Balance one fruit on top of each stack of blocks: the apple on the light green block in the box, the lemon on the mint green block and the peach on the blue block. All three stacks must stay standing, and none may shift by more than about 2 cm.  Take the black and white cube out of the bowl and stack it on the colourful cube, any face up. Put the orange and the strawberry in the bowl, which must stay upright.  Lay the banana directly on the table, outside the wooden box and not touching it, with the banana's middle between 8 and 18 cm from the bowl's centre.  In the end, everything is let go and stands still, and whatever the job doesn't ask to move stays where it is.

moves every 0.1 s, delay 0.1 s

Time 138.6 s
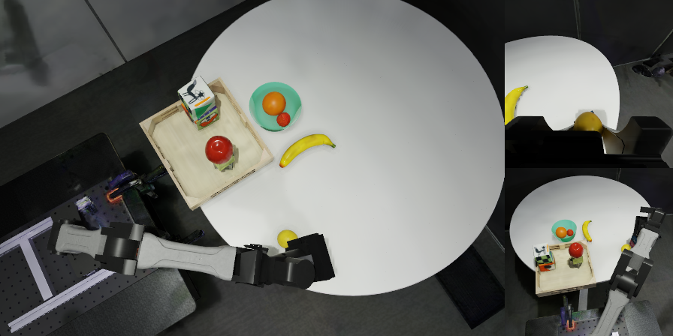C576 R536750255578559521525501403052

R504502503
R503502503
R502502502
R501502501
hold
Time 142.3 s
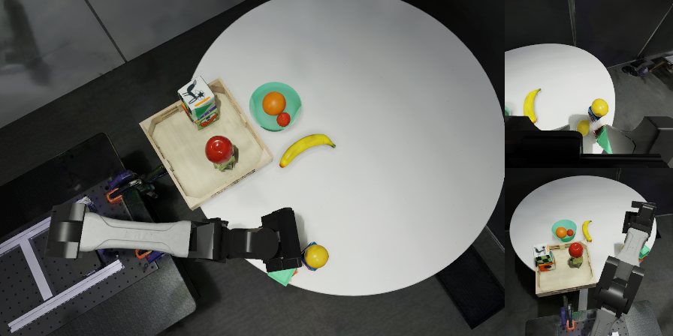C576 R518733264582557509513496401074

R486505505498519490500
R493491501498516488500
R496489503499515485500
R496490503499516483500
R492498505499516483500
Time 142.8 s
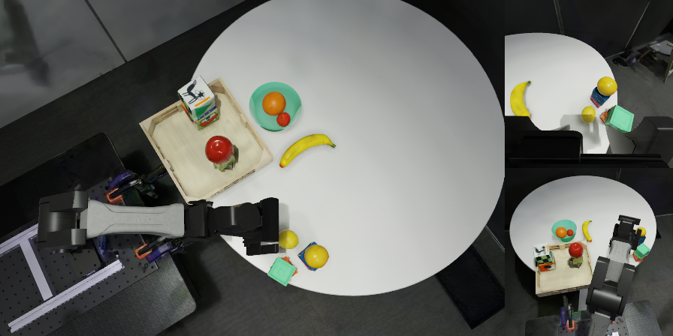C576 R509748270582558493497493400074

R497491504500513486500
R500493502500512486500
R503497499501513485500
R498511499501514486500
R496514501501511490500
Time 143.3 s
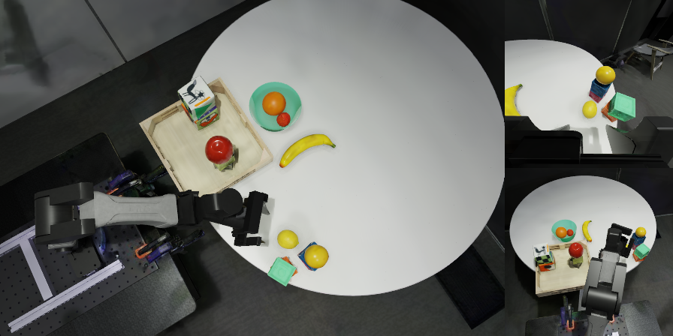C576 R504756273585549481483492402074

R502518500501510491500
R508514496501509490500
R512511495501509489500
R510509496501508491500
R509502498501506492500
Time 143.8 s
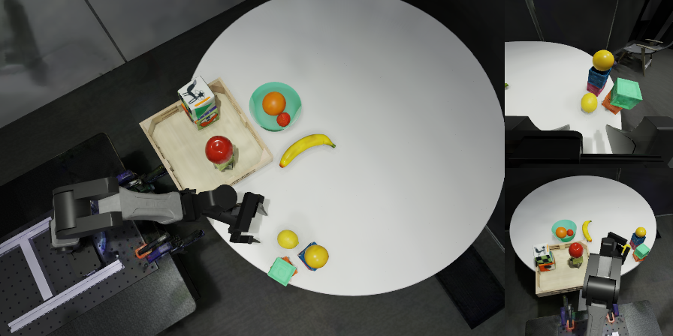C576 R503767274586544472472494404074

R510498497501504493500
R511496495501503494500
R511498494500503496500
R511499493500503497500
R513497494500503496500
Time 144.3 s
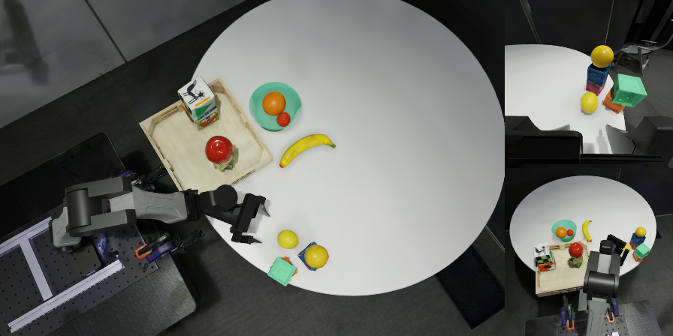C576 R504771274586541470469495405074

R516494494501503495500
R516491494501502495500
R514489494501502495500
R512489494500502496500
R511489494500502496500
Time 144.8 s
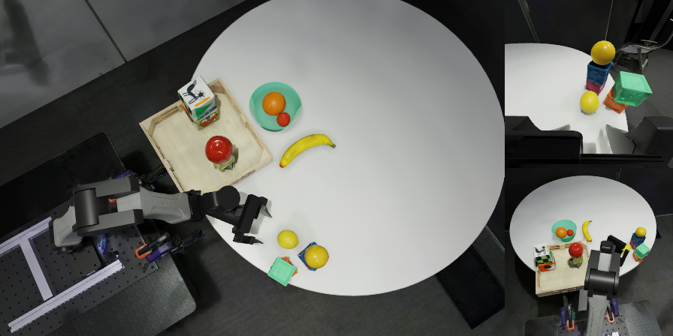C576 R505773273586540469469495405074

R510490495500502497500
R510490495500502497500
R510490495500502497500
R507492495
R503496495
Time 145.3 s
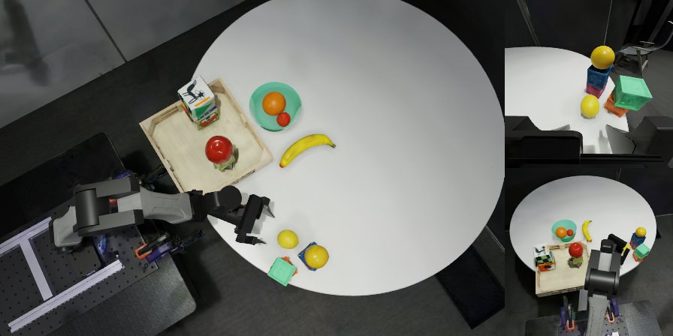C576 R508771273587538469468497405074

R500499497
hold
hold
hold
R507503498
R514507495
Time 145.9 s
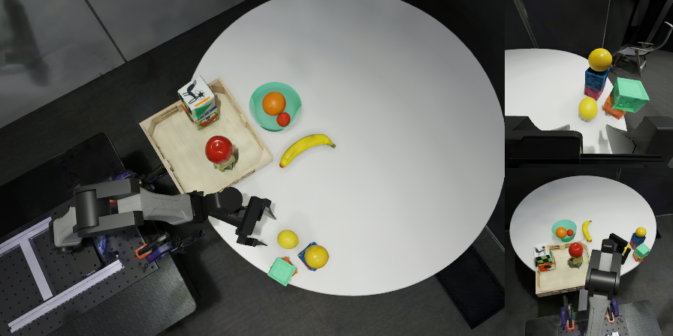C576 R508771272587537468466497406074

R521511492
R519514491
R516514494500498502500
R509511499500497503500
R507510501500496503500
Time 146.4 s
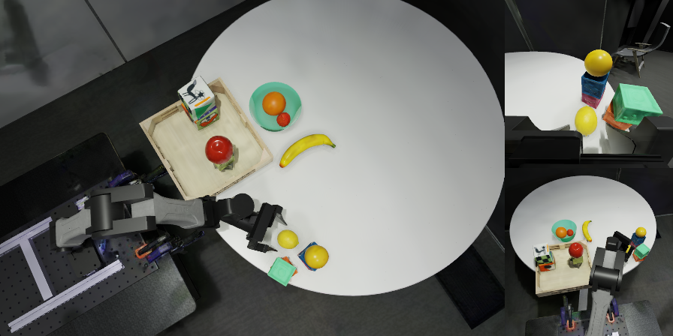C576 R516773268587535465463498407074

R506510502499496503500
R506512500499496503500
R505513499499497504500
R505512499500497504500
R506510500500497503500
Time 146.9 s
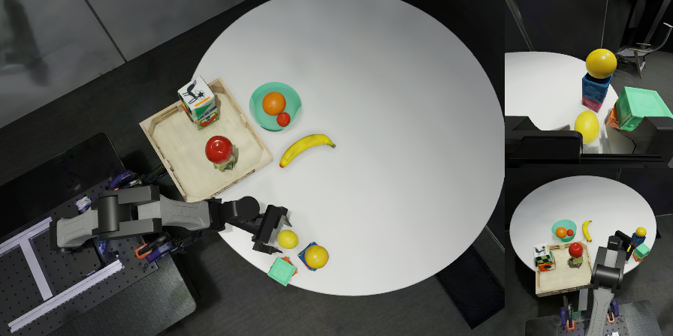C576 R520775267587535466464498407074

R505510501500497503500
R502510502500497504500
R499510502499497504500
R497509502499497504500
R497509502499497504500
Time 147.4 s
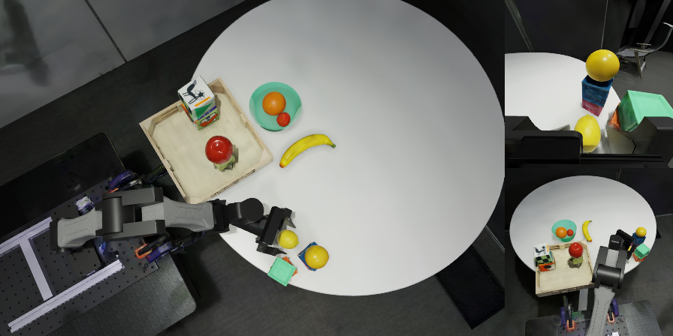C576 R522775266587535466464498407074

R497509502500497504500
R497509502500497504500
R497508502500498503500
R498506502
R499504501
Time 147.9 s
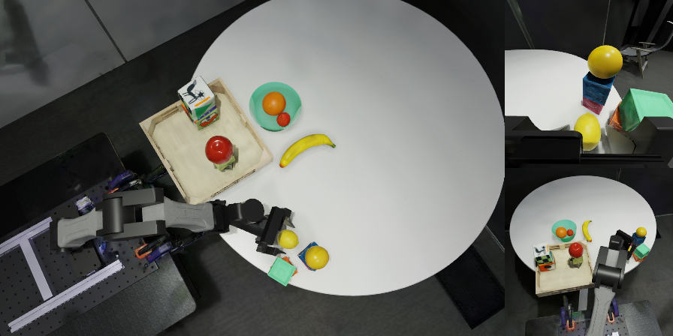C576 R521776267587537468466497406074

hold
hold
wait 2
R500499500500500500495
R500499500500500500495
R500499500500500500490
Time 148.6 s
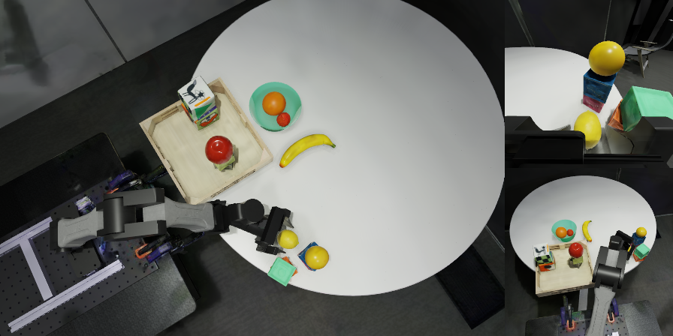C576 R521777267587538468467497406069

R500499500500500500490
R500499500500500500490
R500499501500500500490
R500499500500500500490
R500498500500500500490
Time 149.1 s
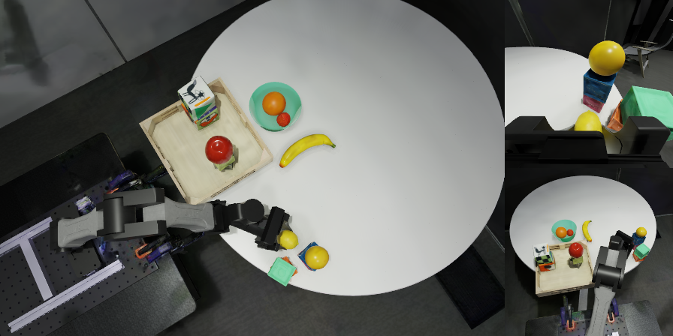C576 R521777267587538468467497406050

R500499500500500500495
R500499500500500500495
R500499500500500500495
R500499500500500500505
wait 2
R503481501500500498500
R506464502500500496500
R506448501500500495500
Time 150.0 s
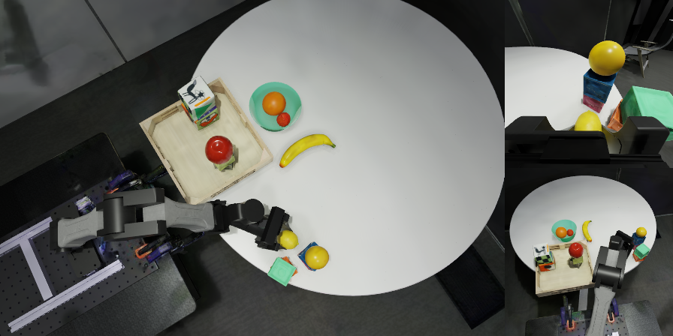C576 R521777267587538468467496406048

R507433502500500493500
R506420502501500493500
R504417501501500494500
R501415501500500496500
R498415501500500497500
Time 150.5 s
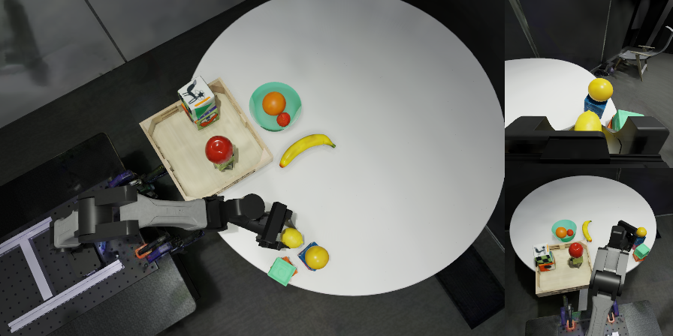C576 R522756267588535468467498406048

R487421496500499498500
R476426491
R467445483500497502500
R464462477499495505500
R469483480499495506500
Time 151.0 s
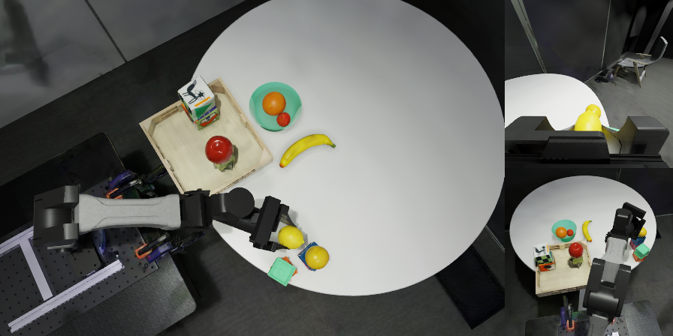C576 R518726264590531470468500405048

R476502475498493507500
R483513471499490507500
R487513474499490505500
R496517478499491502500
R506519489499491499500
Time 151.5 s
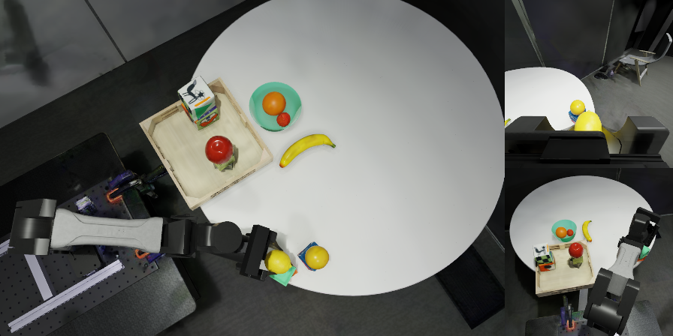C576 R510726250588539474473497404048

R512521496500491498500
R515523498500493497500
R513525497500495498500
R511521495499497497500
R510515495499497496500
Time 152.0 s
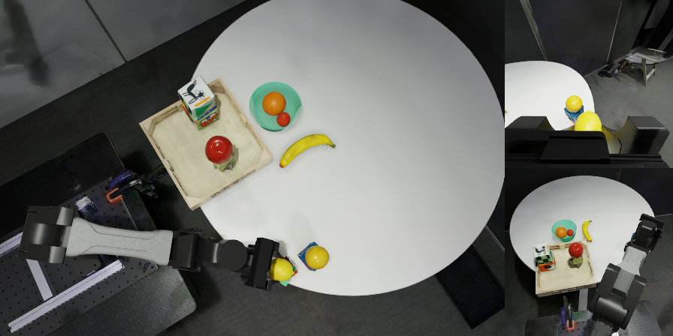C576 R513735247589541481480496402048

R509512497499498496500
R507509497499498496500
R505509498500499496500
R504510499500499497500
R503512499
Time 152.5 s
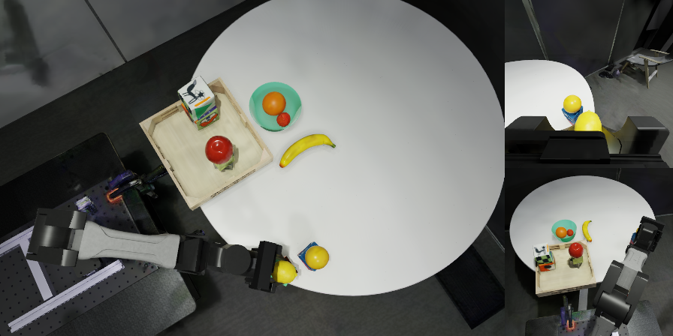C576 R515738246590539482482496402048

R502514499
R501513499
R501510499
R502506499
R502504499499500497500
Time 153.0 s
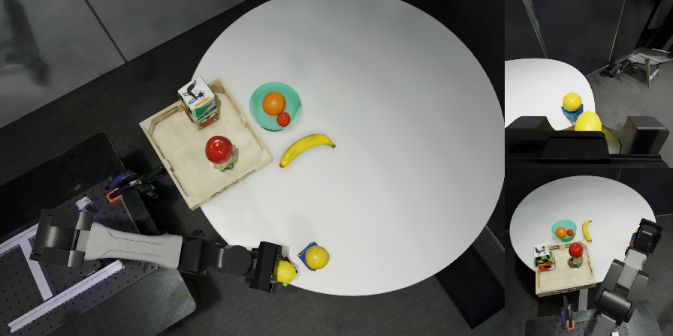C576 R515742246590540483483496402048

R502503499499500497500
R501504499
R501502499
hold
R501498499
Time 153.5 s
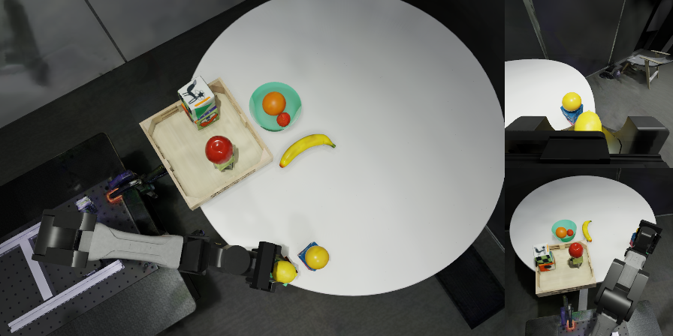C576 R515743246591538483483496402048

hold
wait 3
R499507501
R499512501
R499513501
R499514501
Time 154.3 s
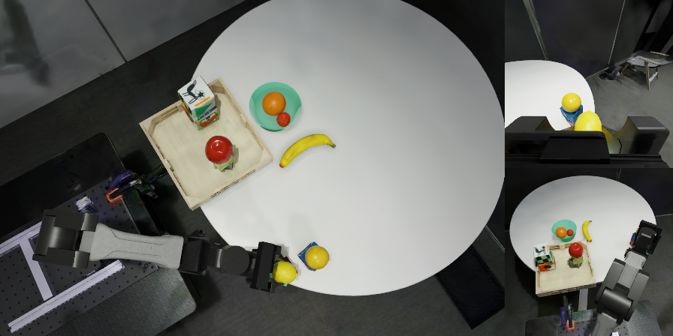C576 R516744245591537483483496402048

R500510501
R501507500
R501504500
R501504500
R501506501
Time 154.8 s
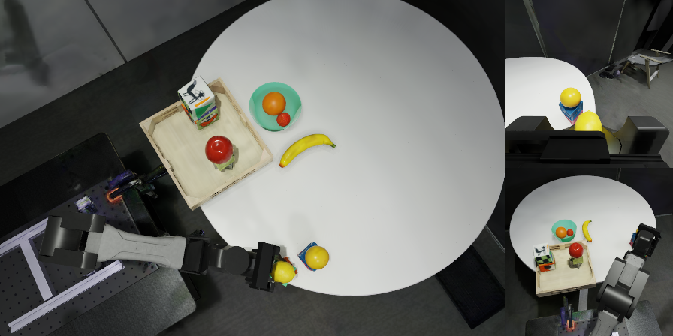C576 R515748246591538483483496402048

R501507501
R501508501
R501505501
R501502501
hold
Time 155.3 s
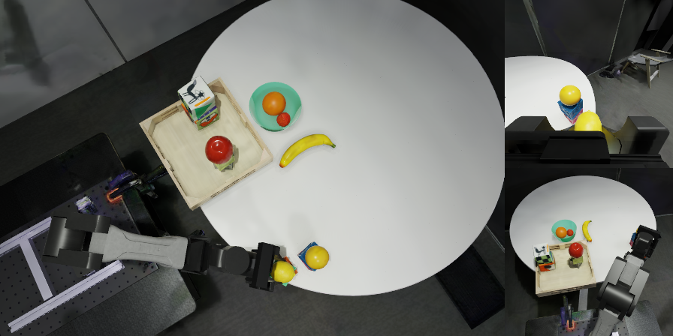C576 R515751246591538483483496402048

hold
hold
hold
hold
R500500501501500500526
R500500501501500500526
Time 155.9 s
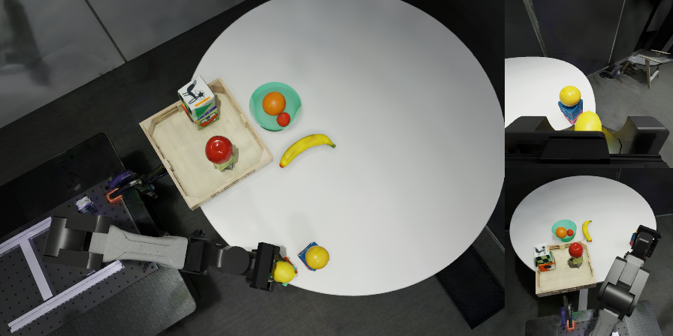C576 R515750246591537483483496402052

R500500501501500500517
hold
hold
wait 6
R495481502500500498500
R490460504499500495500
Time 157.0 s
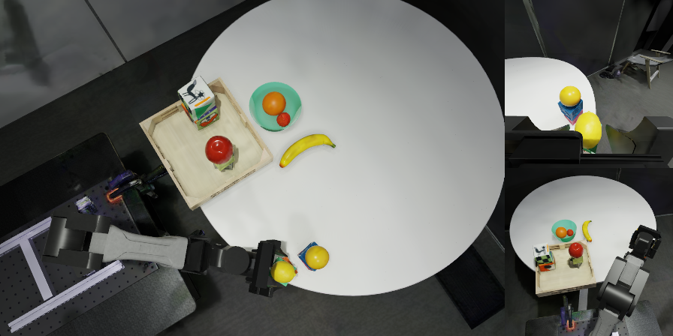C576 R515750246591537482483497402074

R479448506499500495500
R472437506499500494500
R468439507499500496500
R464451508
R469475508500500504500
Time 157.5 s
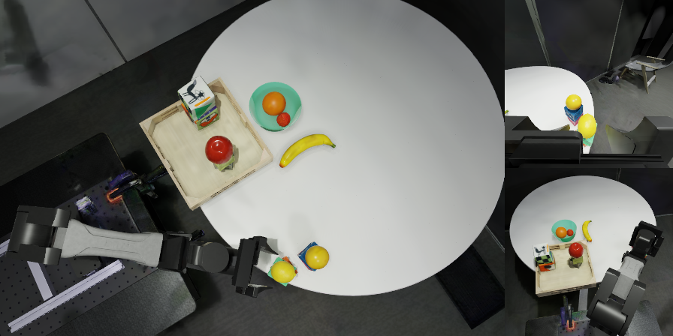C576 R507733247594531482482497402074

R475494507500500507500
R481505505500500508500
R482508504500500508500
R483503503500500506500
R488495503500500503500
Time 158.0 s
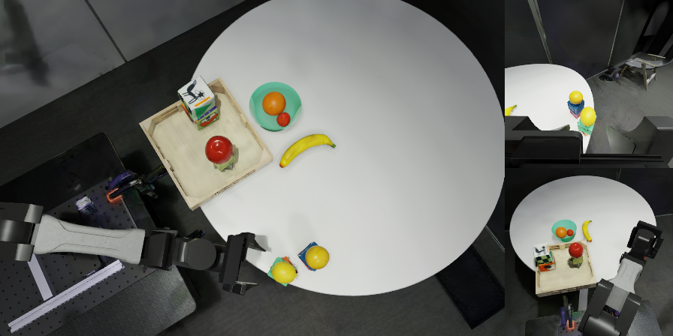C576 R501731248592536483483497401074

R492491503
R494490502
R494491502
R494490502
R495490502
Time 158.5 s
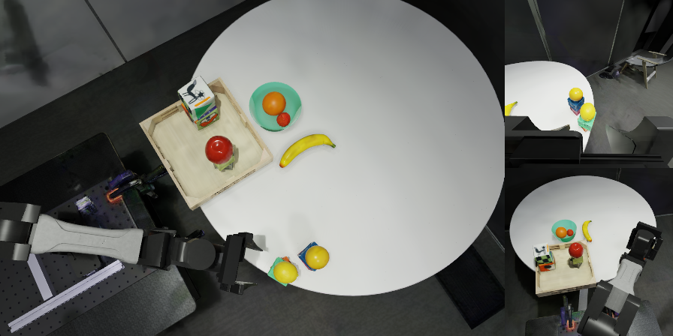C576 R499731248591538483483497401074

R496491502
R498495502
R498500501
R499503500
R499502499
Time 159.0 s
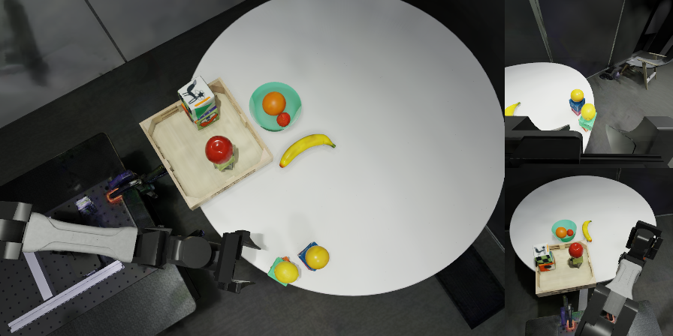C576 R498729249591537484484497401074

hold
hold
hold
hold
hold
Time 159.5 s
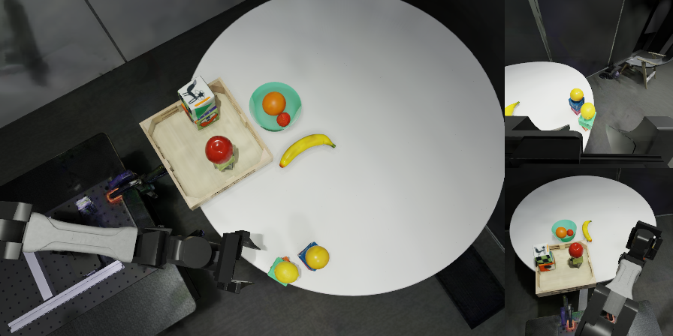C576 R498729249591538483483496401074

hold
hold
hold
hold
hold
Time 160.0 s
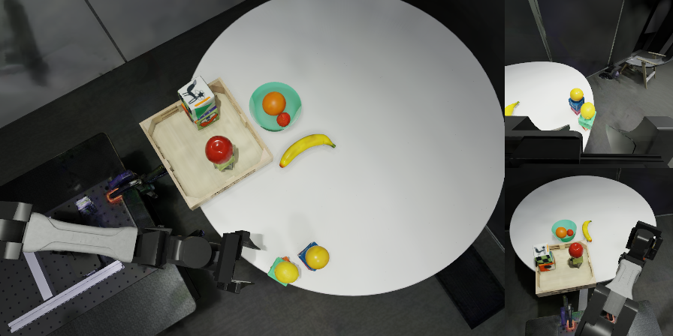C576 R498729249591538483483496401074

hold
hold
hold
hold
hold
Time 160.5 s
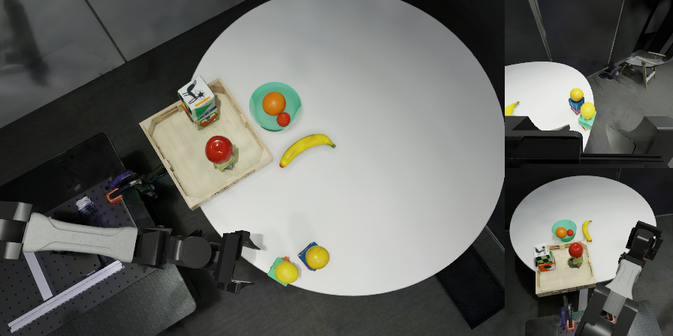C576 R498729249591538483483496401074

done
